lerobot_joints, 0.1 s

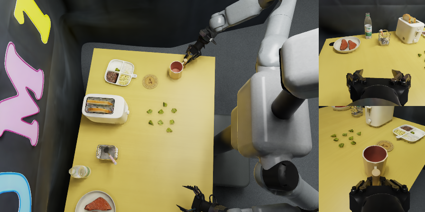R joints 14 -15 -97 97 52 15 -31, 301 -426 70, 49 50 -71, 71 -71 0, 22. L joints 117 -69 -72 -135 -25 34 32, 288 335 195, 77 -22 -60, -25 -97 3, 89. Camera 391 251 1391, 3 -28 -96, -100 -9 0
{"right_j1.pos": 14.4, "right_j2.pos": -15.4, "right_j3.pos": -97.2, "right_j4.pos": 97.0, "right_j5.pos": 52.1, "right_j6.pos": 15.3, "right_j7.pos": -30.8, "right_grip.pos": 25, "left_j1.pos": 117.4, "left_j2.pos": -68.9, "left_j3.pos": -71.8, "left_j4.pos": -135.2, "left_j5.pos": -24.6, "left_j6.pos": 33.7, "left_j7.pos": 31.6, "left_grip.pos": 100}

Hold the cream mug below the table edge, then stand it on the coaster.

{"right_j1.pos": 14.6, "right_j2.pos": -20.1, "right_j3.pos": -92.8, "right_j4.pos": 100.3, "right_j5.pos": 51.1, "right_j6.pos": 12.1, "right_j7.pos": -34.3, "right_grip.pos": 0, "left_j1.pos": 117.4, "left_j2.pos": -68.9, "left_j3.pos": -71.8, "left_j4.pos": -135.2, "left_j5.pos": -24.6, "left_j6.pos": 33.7, "left_j7.pos": 31.6, "left_grip.pos": 100}
